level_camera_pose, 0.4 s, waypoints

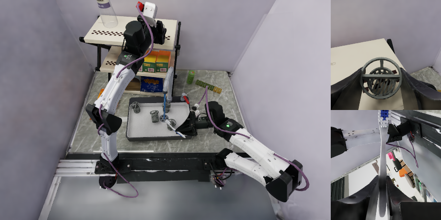R 76 630 258, -92 39 7, 34 88 -33, 13. L -21 361 655, 43 -18 88, 90 0 -44, 56. Camera 864, 2 86 51, 100 -2 0
R519657315408539507534588467013 L495590414543482588590500456056

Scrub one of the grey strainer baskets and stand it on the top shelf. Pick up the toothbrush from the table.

R519658314408539507535588467000 L495591413543482588590500456071
